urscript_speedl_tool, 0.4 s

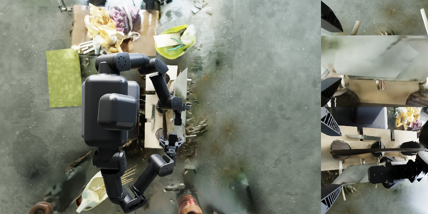R 108 1757 -173, 3 90 44, 100 0 -8, 94. L 189 1955 10, 16 99 -5, -99 17 4, 92. Camera 1996, 2 100 1, 100 -2 0

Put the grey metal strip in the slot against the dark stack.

speedl(in_tool([0.000, 0.000, 0.000, 0.00, 0.00, 0.00]), a=5) # right
rq_move(0) # right
speedl(in_tool([0.000, 0.001, -0.013, 0.00, 0.00, -0.01]), a=5) # left
rq_move(77) # left
